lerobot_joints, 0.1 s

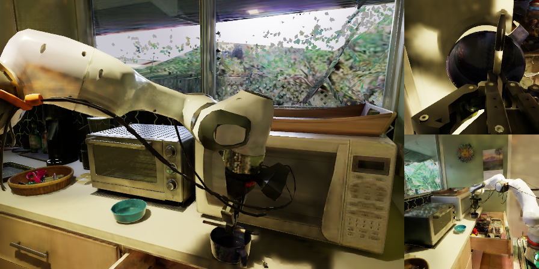R joints -36 38 0 -72 12 107 -134, 606 -389 83, 4 18 -98, -100 -6 -5, 7. Camera 52 -625 438, 85 49 -19, 50 -87 -1
{"j1.pos": -36.0, "j2.pos": 38.2, "j3.pos": -0.2, "j4.pos": -72.3, "j5.pos": 11.9, "j6.pos": 106.7, "j7.pos": -134.1, "grip.pos": 8}

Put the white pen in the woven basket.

{"j1.pos": -35.9, "j2.pos": 37.8, "j3.pos": -0.4, "j4.pos": -72.1, "j5.pos": 11.3, "j6.pos": 104.9, "j7.pos": -133.8, "grip.pos": 0}
